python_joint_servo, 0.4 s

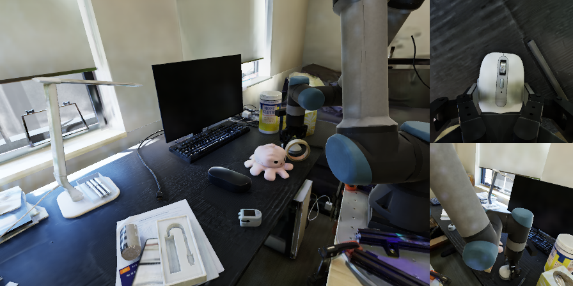R joints -236 -67 128 -150 -90 -22, 364 -304 21, 0 0 -100, -56 -83 0, 58. Camera 157 626 489, 50 -75 -44, -84 -54 -5
arm.servo_j([-4.123, -1.175, 2.232, -2.626, -1.574, -0.390])
arm.gripper.move(0.058)

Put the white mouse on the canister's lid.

arm.servo_j([-4.117, -1.319, 2.140, -2.388, -1.574, -0.398])
arm.gripper.move(0.018)
